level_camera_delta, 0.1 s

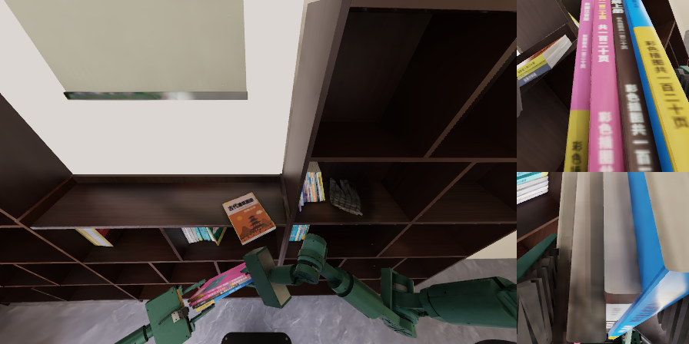R -33 674 220, -49 84 25, 46 49 -74, 37. L -174 717 177, 84 5 54, 44 50 -74, 76. Base. Camera 1116, 0 66 75, 100 -1 0

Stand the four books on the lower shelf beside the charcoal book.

R498495502500501502463 L500501500500500500499 B500500500
